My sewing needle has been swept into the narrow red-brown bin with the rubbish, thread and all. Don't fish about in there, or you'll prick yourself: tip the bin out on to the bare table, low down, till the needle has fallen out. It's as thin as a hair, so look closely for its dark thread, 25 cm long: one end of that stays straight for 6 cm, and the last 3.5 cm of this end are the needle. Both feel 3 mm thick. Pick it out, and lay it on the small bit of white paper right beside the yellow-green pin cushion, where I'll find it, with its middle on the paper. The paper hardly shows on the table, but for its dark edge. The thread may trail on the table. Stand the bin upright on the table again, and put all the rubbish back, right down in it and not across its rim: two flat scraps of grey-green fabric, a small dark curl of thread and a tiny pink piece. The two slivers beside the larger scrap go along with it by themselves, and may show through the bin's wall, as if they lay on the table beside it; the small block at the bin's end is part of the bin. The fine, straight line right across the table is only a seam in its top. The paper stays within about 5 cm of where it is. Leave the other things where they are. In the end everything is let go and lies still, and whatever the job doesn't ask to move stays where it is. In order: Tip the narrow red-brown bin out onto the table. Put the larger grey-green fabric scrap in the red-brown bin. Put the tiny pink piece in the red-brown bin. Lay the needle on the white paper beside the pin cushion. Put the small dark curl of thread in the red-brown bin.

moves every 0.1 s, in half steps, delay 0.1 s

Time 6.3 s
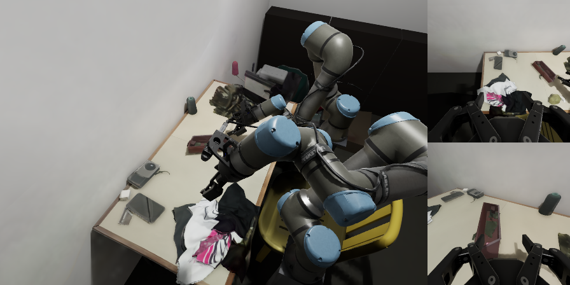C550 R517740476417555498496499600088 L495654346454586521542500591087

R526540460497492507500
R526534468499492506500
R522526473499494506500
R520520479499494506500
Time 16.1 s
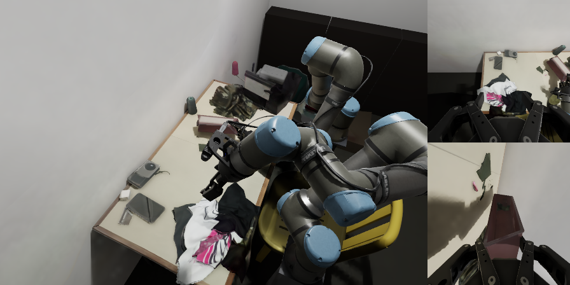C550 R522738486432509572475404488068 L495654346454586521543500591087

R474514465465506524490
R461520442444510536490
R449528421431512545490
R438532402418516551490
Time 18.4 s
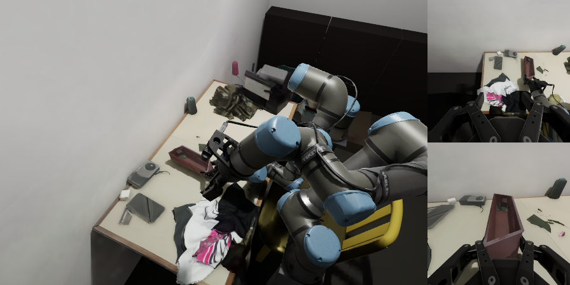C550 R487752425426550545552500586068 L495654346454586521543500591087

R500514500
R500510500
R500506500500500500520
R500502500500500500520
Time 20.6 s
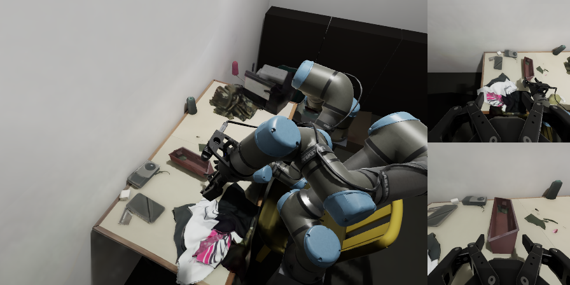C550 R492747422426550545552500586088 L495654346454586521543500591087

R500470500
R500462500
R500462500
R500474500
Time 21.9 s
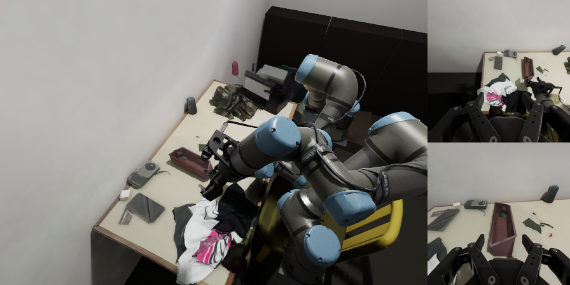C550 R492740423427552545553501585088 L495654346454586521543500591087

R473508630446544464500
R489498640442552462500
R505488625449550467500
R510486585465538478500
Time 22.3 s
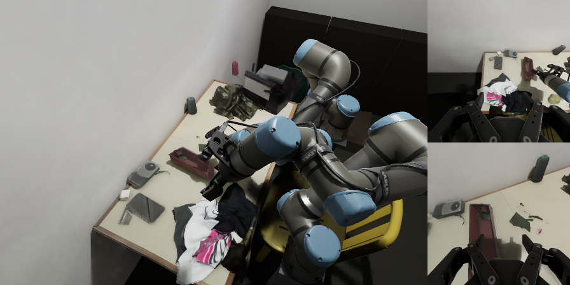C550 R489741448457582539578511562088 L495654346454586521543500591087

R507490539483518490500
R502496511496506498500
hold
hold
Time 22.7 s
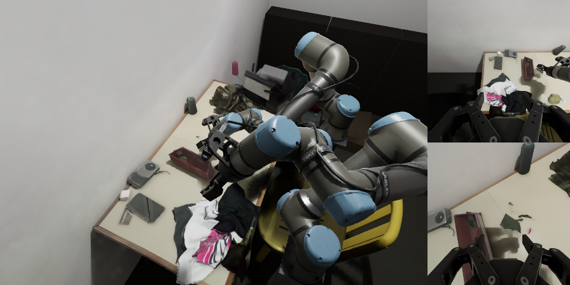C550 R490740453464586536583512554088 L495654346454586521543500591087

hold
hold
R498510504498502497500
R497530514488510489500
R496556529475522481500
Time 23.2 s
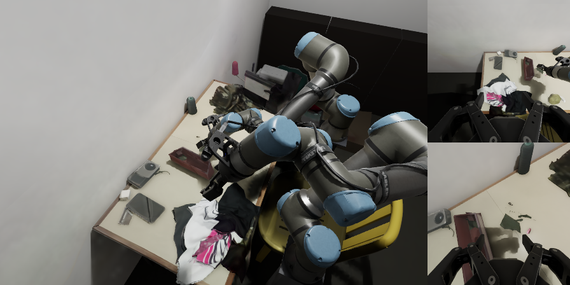C550 R489741454466587535584512553088 L495654346454586521543500591087

R497576541463532474500
R497584546456538472500
R499578544455542470500
R499566542456540472500
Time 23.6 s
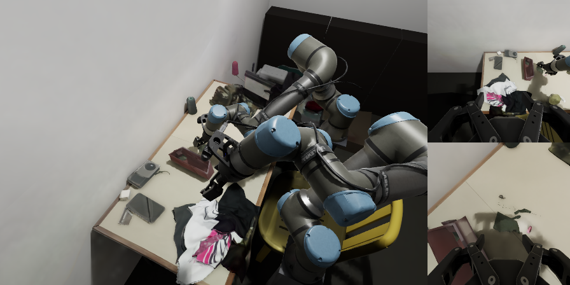C550 R489755461488598516595507530088 L495654346454586521543500591087

R498548533464534476500
R500530522475522485500
R500514510490512492500
R501506504
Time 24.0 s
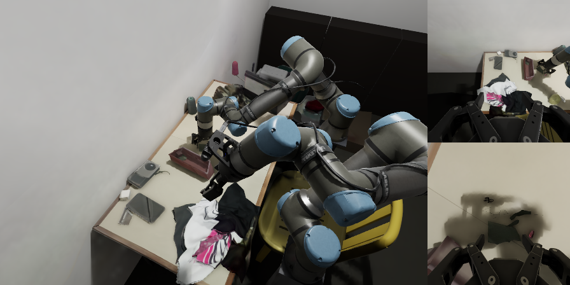C550 R489761466500600500599500514088 L495654346454586521543500591087

R501504502
R501504502
hold
hold
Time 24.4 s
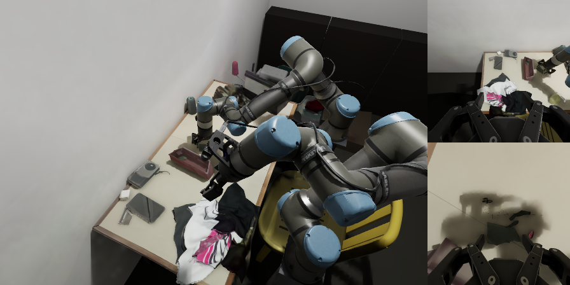C550 R489761466500600500599500513088 L495654346454586521543500591087

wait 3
R500502500
R500504500
R500506500
R503506501
R503506501
R503506501
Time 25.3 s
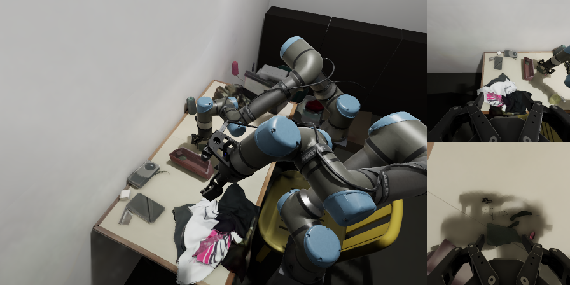C550 R489762466500600500599500513088 L495654346454586521543500591087

R502506499
R503506501
R503506501
R503506501
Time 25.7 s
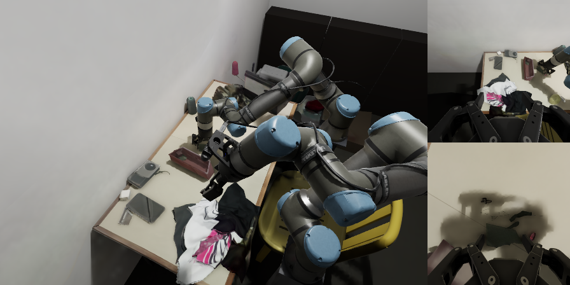C550 R489763466500600500599500513088 L495654346454586521543500591087

R502504499
hold
hold
hold
R500500500500498500478
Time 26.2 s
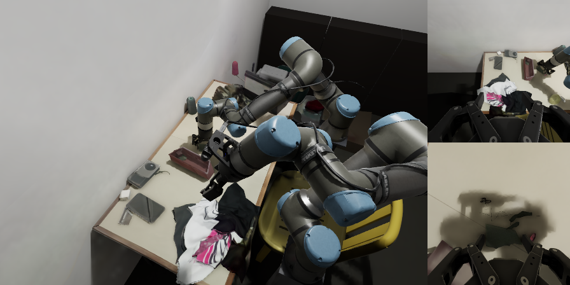C550 R489764466500600500599500513088 L495654346454586521543500591087

R501500502500498500478
R501500502500498500481
R501502502500500500491
R501502502500500500491
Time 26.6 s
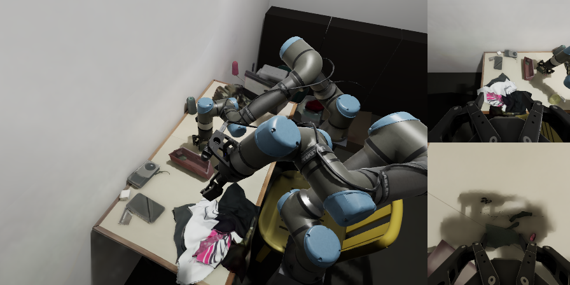C550 R489763466500600500599500514075 L495654346454586521543500591087

R500502500500500500491
R500490500
R502478499
R502470499
R499476498
R497486499
R497494499
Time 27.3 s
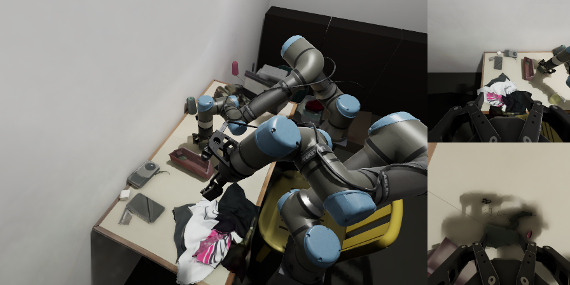C550 R490760466501600500599499514075 L495654346454586521543500591087

R497494499
R499494498
R499494498
R499496498
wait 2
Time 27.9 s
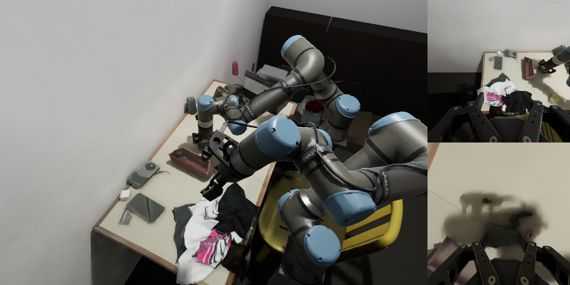C550 R489760466500600500599500514075 L495654346454586521543500591087

R492480488500508500490
R478436461500524500490
R471396440500540500490
R475402442500538500490
R489446469500520500490
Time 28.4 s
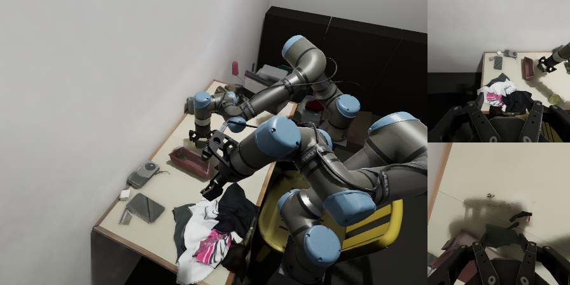C550 R486748459500600500600500498075 L495654346454586521543500591087

R497486492
hold
hold
hold
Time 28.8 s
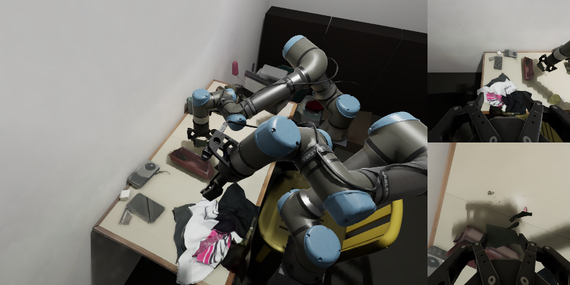C550 R485744456500600500600500493075 L495654346454586521543500591087

R485500474500508500490
R454500415500526500490
R430502359500540500490
R442508365500536500490
R472508427502520499490
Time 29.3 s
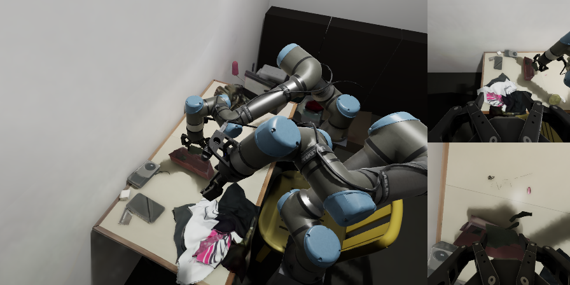C550 R477743441500600500597500477075 L495654346454586521543500591087

R496506481
R502504499
R502504499
hold
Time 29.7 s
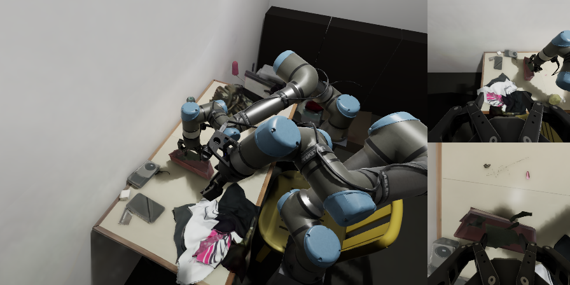C550 R475744435500600500596500471075 L495654346454586521543500591087

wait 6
R501512502
R503524501
R504532502
R504532502
R503532501
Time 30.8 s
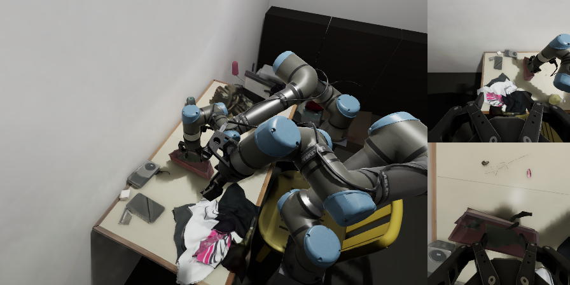C550 R475749435500600501596500471075 L495654346454586521543500591087

R500534500
R500534500
R500532500
R500524500
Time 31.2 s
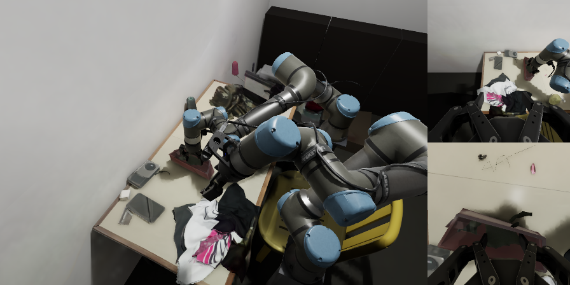C550 R476754435500600501596500472075 L495654346454586521543500591087

R500512500
hold
R500498500498500501514
R499494498498500501508
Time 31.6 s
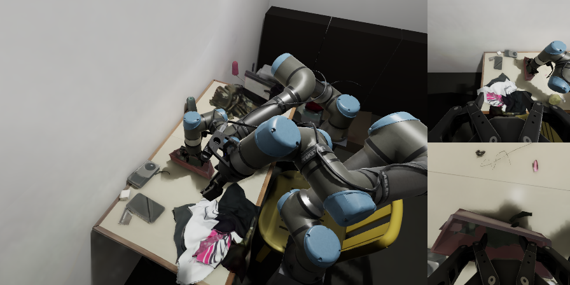C550 R476757435500600501596500472075 L495654346454586521543500591087

R500484500498500501508
R498472501
R498462501500500500460
R496462501500502500460
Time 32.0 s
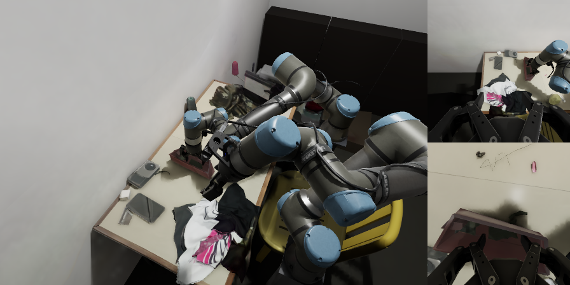C550 R476754435501600500596500472080 L495654346454586521543500591087

R496460501500502500460
R497460499498500501462
R498462501499500503478
R498468501499500503487
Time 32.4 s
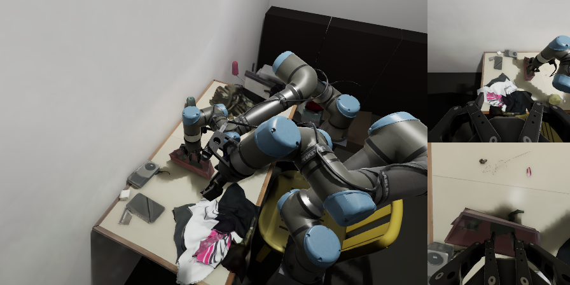C550 R476748435501600500596499471032 L495654346454586521543500591087

R498472504
R498482501
R497486499
R497494499
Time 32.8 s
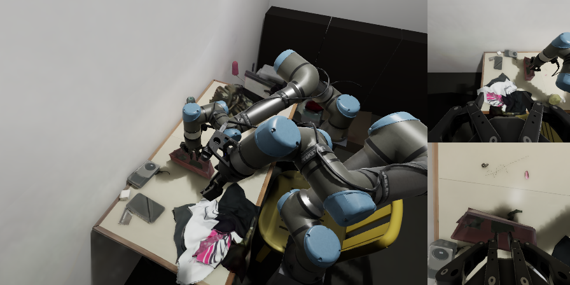C550 R476745435500600500596500471026 L495654346454586521543500591087

R500494500
R498496501
R498496501
hold
hold
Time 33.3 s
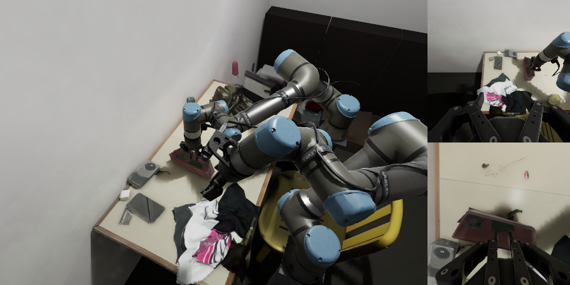C550 R476744435500600500596500471026 L495654346454586521543500591087

hold
R517492522500492500500
R552480562500480500500
R570476578502474499500
R547484551500484500500
R515494514
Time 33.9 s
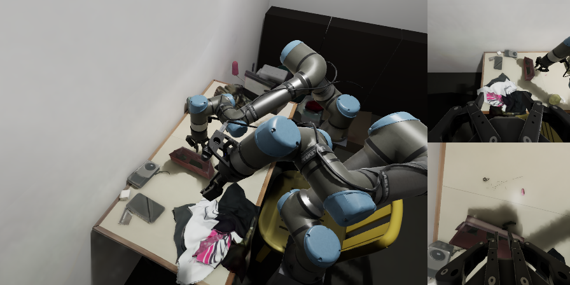C550 R485741445500600500599500483026 L495654346454586521543500591087

hold
hold
hold
R510510510501496497500
R529530539499488498500
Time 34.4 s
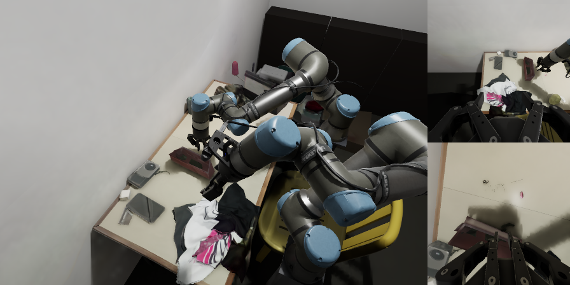C550 R485741445500600500599500483026 L495654346454586521543500591087

R555556574500476500500
R580572600500466500500
R594574605500464500500
R591564595500468500500
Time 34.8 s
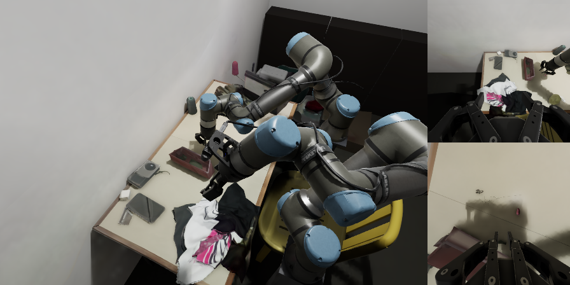C550 R497753461501600500600499501026 L495654346454586521543500591087

R567544566498478501500
R532520529500490500500
R507504507
hold
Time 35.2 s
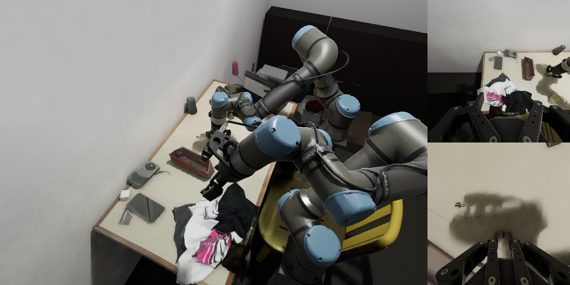C550 R506758469501600500599499510026 L495654346454586521543500591087

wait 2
R499502498
R499504498
R499506498
R500508500
R500510500
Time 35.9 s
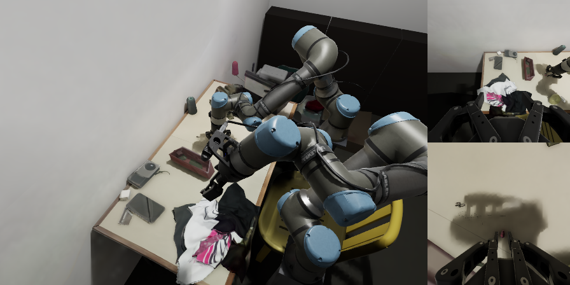C550 R506758469500600500599500510026 L495654346454586521543500591087

R500510500
R500510500
R503510501
R503510501
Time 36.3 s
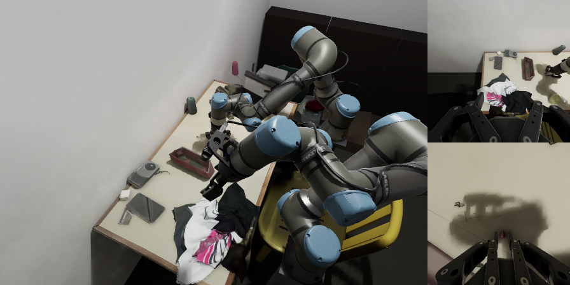C550 R506759469500600500599500510026 L495654346454586521543500591087

R503510501
R500510500
R500510500
R502508499
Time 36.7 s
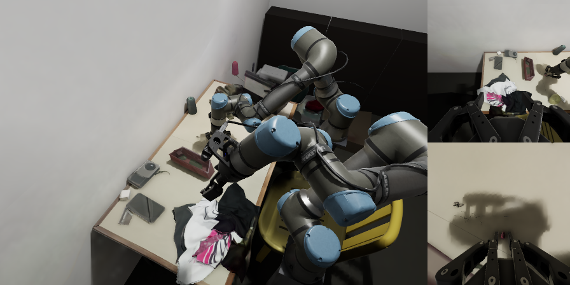C550 R506760469500600500599500510026 L495654346454586521543500591087

R500504500
hold
hold
R501504502
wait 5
R501500502500500500475
R501500502500500500475
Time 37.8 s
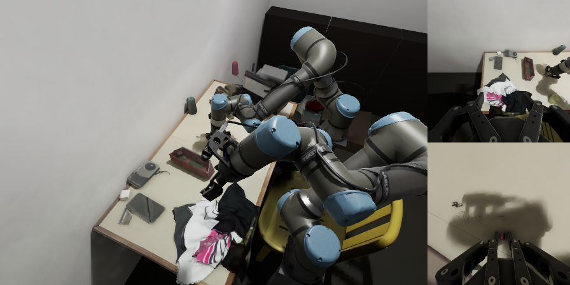C550 R506761469500600500599500510024 L495654346454586521543500591087

R500500500500500500478
R500498500500500500492
R500498500500500500492
R500498500500500500492
R499486498
R499474498
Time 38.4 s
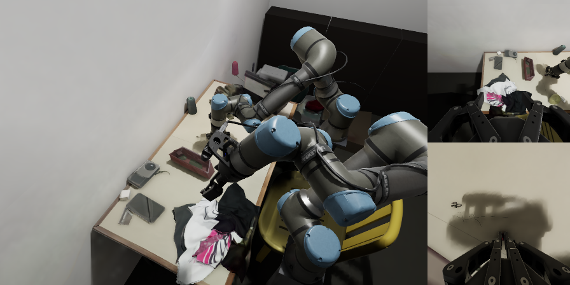C550 R506761469501600500599499510009 L495654346454586521543500591087

R499468498
R499480498
R499492498
hold
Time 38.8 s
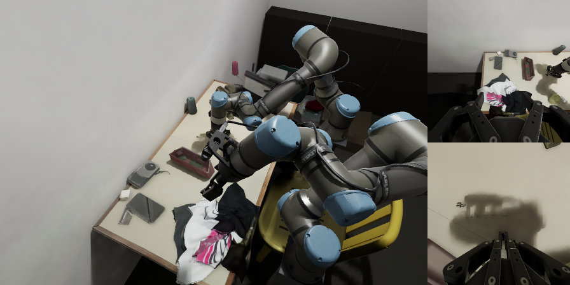C550 R506757469501600500599499510009 L495654346454586521543500591087

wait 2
R492494491501494502492
R469480468500482500492
R440460437500464500492
R419444405500448500492
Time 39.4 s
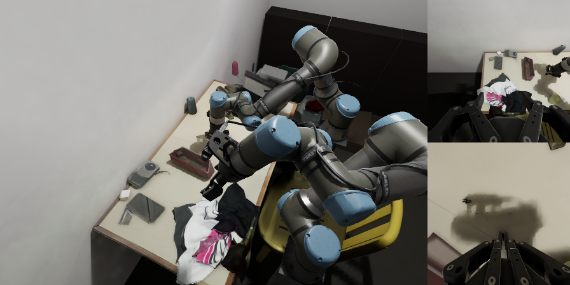C550 R501753464500600500598500520009 L495654346454586521543500591087

R412432386500438500492
R417426378500432500492
R428424380500434500492
R444430390500440500492
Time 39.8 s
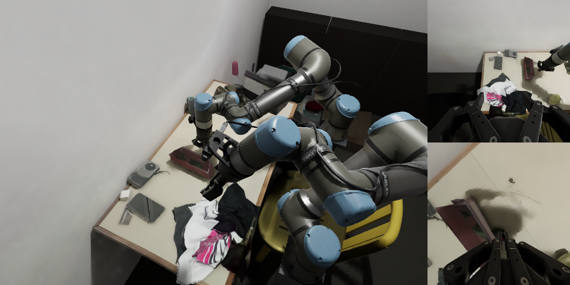C550 R485740443500600500582500557009 L495654346454586521543500591087

R462444412500452500492
R481466443501468497492
R495488475501484497492
R500500493
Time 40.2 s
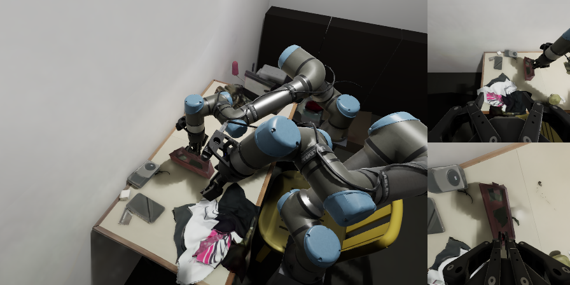C550 R480731431500600500567500575009 L495654346454586521543500591087

R500506500
R500506500
R500506500
hold
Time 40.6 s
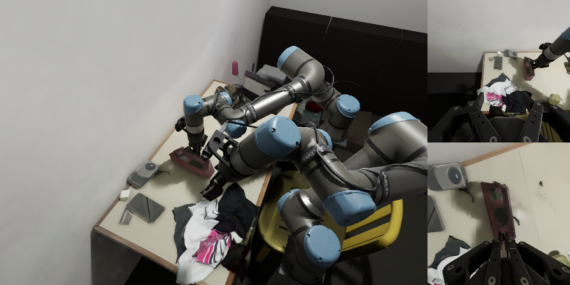C550 R480732431500600500566500575009 L495654346454586521543500591087

hold
R500514500
R501524502
R499534503
R499534503
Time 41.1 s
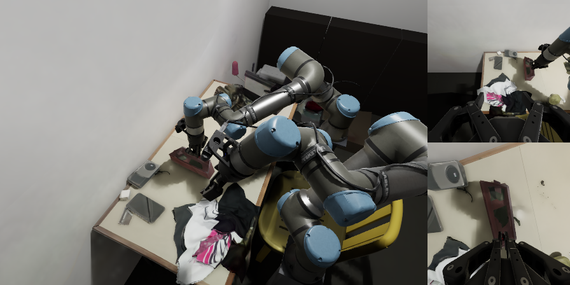C550 R480735431501600500566500575009 L495654346454586521543500591087

R498522501
R499522503500498500492
R499524503
R499534503
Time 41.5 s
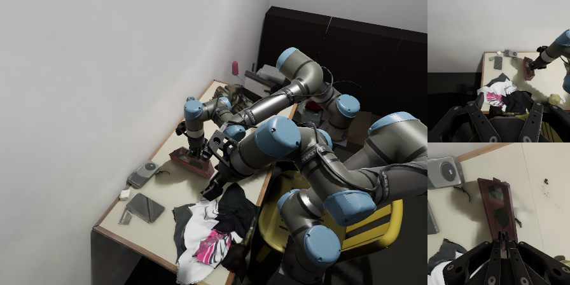C550 R480739431501600500566500575009 L495654346454586521543500591087

R498534501
R498534501
R499534503
R501530502
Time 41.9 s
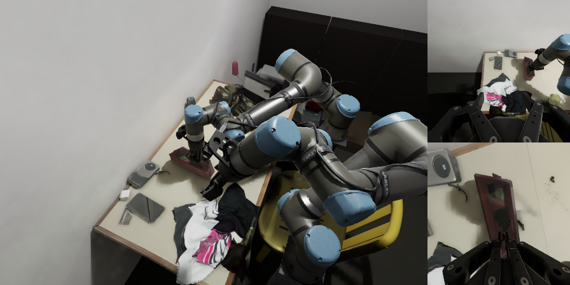C550 R480746431500600500566500576009 L495654346454586521543500591087

R501530502
R500530500
R501534502
R500534500
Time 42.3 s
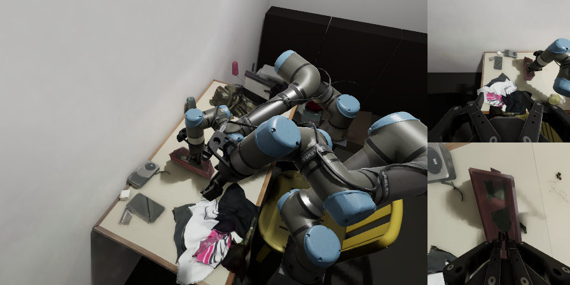C550 R480751431500600500566500576009 L495654346454586521543500591087

R500522500
R498510501
hold
R501500502500498500514
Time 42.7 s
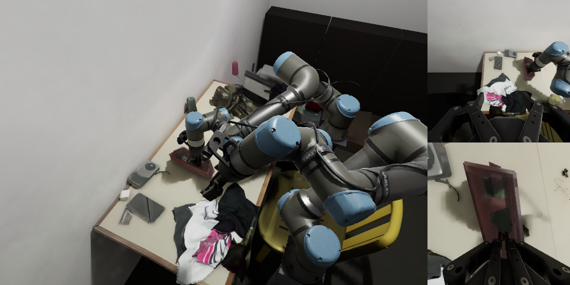C550 R480754431501600500566499576009 L495654346454586521543500591087

R500498500500498500508
R500486500500498500508
R500474500
R500466500
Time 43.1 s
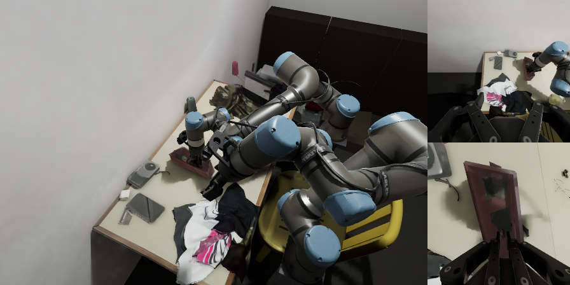C550 R480753431501600500565499576016 L495654346454586521543500591087

R498462501
R497462499
R500462500
R499464498
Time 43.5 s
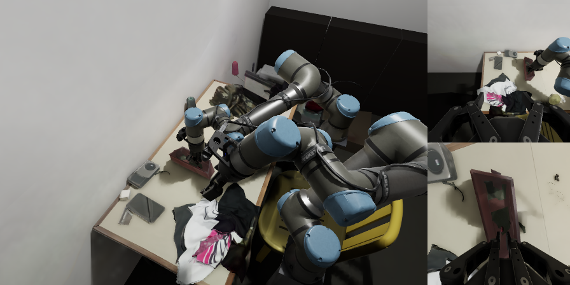C550 R480747431501600500565499576016 L495654346454586521543500591087

R500462500
R499462498
R500462500
R499462498
